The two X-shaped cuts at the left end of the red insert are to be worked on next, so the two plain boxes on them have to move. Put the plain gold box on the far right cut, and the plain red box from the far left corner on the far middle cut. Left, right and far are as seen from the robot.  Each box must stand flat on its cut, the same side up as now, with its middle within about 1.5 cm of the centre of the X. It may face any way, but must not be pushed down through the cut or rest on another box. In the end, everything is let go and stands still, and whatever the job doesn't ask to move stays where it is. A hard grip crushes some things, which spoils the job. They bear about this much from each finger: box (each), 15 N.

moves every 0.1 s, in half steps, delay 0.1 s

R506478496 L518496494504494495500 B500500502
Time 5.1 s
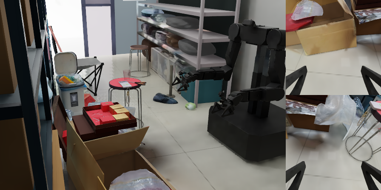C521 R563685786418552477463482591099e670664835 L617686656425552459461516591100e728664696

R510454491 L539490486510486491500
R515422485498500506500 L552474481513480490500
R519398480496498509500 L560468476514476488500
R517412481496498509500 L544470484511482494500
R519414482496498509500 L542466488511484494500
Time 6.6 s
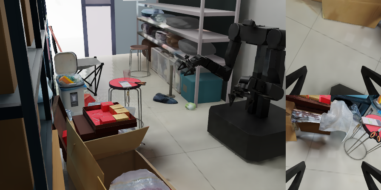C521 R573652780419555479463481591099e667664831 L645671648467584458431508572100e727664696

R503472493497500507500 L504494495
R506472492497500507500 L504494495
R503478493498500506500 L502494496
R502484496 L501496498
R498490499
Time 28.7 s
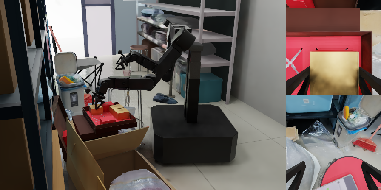C521 R443648814415552508498481598099e548664829 L416693698463590476461508592080e509647696

L498500488
L498500488
L498500488
L496498488
L498500490
L498500490
L500498492
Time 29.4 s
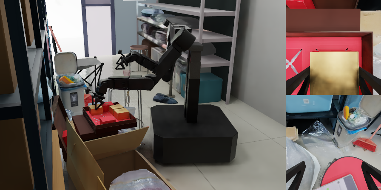C521 R443648814415552508498481598099e548664829 L416693698463590477461508592080e509647696

L500498492
L500498496
hold
hold
hold
L498496502500500500519
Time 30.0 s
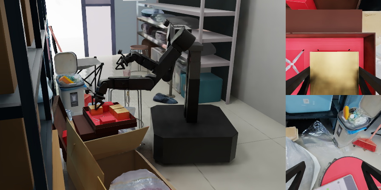C521 R443648814415552508498481598099e548664829 L416693697463590476461508592080e509647695

L498494502500500500519
L498476504500502500512
L496458504
L499430484
L507414468500500506500
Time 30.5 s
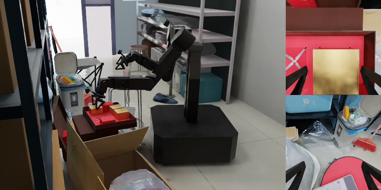C521 R443648814415552508498481598099e548664829 L417690696466591477461508591097e509647694

L516430447498500510500
L528464437498502508500
L538490439
L538490439
L530478437
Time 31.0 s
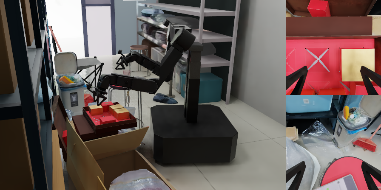C521 R443648814415552509498481598099e548664829 L423680683464590476461509592097e515649683

L530476437
L533480435
L536484437
L534482437
L535482435e536494445
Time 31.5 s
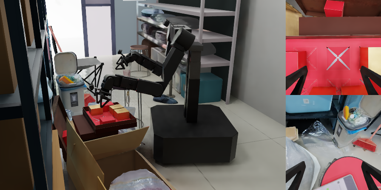C521 R443648814415552509498481598099e548664829 L431676667464590476461509592097e524650672

L535482435e536490445
L537482433
L534484441
L534482439
L534482435
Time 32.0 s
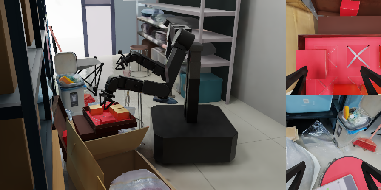C521 R443648814415552509498481598099e548664829 L439673651464590477461508592097e532648660

L532498439
L528512453e533488465
L523518469e525488471
L515524479
L504532500
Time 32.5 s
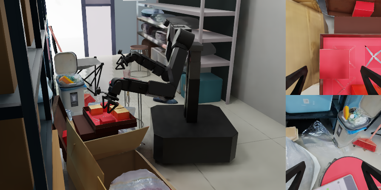C521 R443648814415552508498481598099e548664829 L445673638462589476460508591097e540645652

L506540510
L505538514
L503534516
L501530516
L503530516e500498498
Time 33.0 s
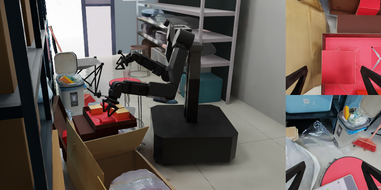C521 R443648814415552508498481598099e548664829 L445678636462589475459509591097e541646652

L503530516e502498496
L508526508
L506516498
L504510502
L504508504
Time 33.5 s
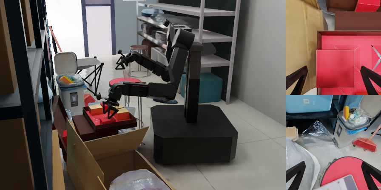C521 R443648814415552508498481598099e548664829 L445681638462589476460508591097e541645652

L504506506
L504506506
L504506506
L502506504
L502504504
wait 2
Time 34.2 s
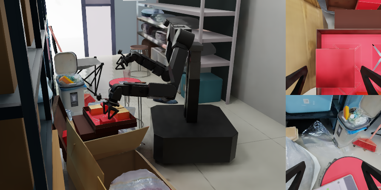C521 R443648814415552508498481598099e548664829 L446682638463590476460508591097e541646652

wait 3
L500506502
L500512502
L500516500
L502518500
L502520502
L502522504
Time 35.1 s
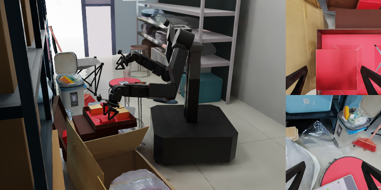C521 R443648814415552508498481598099e548664829 L446684637462589476460508591097e541646652

L502524506
L502524506
L502518504
L500512504
L500508504
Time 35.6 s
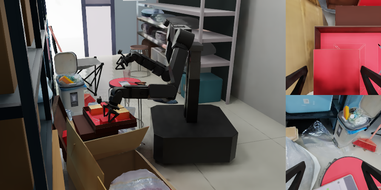C521 R443648814415552508498481598099e548664829 L446687637463589476460508591097e541646652

L500506504
L500504506
L500504506
L500504504
hold
hold
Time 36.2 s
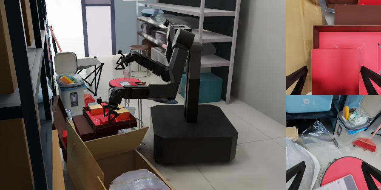C521 R443648814415552508498481598099e548664829 L446688638463590476460508591097e541647653

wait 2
L500502502500500500495
L498504502500500500495
L500504502500500500495
L500502500500500498495
L500498500500500500495
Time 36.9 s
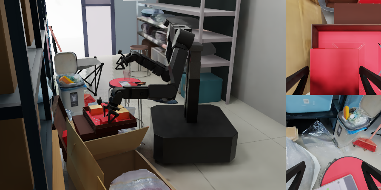C521 R443648814415552508498481598099e548664829 L446689638463590476460508591090e541647653

L498498498500500500495
L498498500500500500495
L498498498500500500495
L498498500500500500495
hold
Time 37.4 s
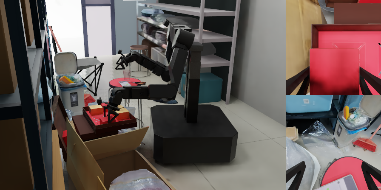C521 R443648814415552508498481598099e548664829 L446689638463590476461508592081e541647653

hold
hold
L500492500
L500484502
L489470516
L481456529
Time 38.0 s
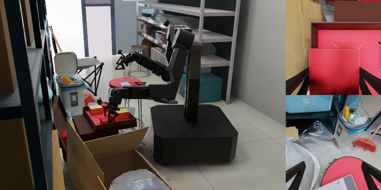C521 R443648814415552508498481598099e548664829 L447689638465591477460508591080e540647654

L462456551498504506500
L449462570498504508500
L455476572500504506500
L457484572502504506500
L457484564
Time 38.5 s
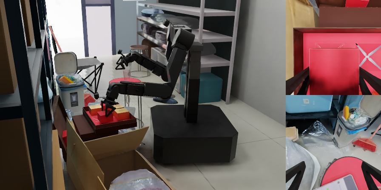C521 R443648814415552508498481598099e548664829 L440684651465591476460508591080e534648659

L460486562e457494524
L460494562e457494526
L466502555
L468504553
L476500541
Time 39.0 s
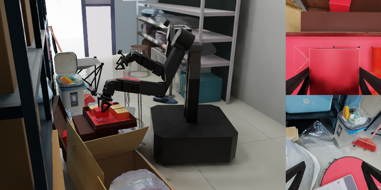C521 R443648814415552508498481598099e548664829 L432684665464590477460507591080e526648666

L481506523
L484512511
L487516514
L489508514
L492504506
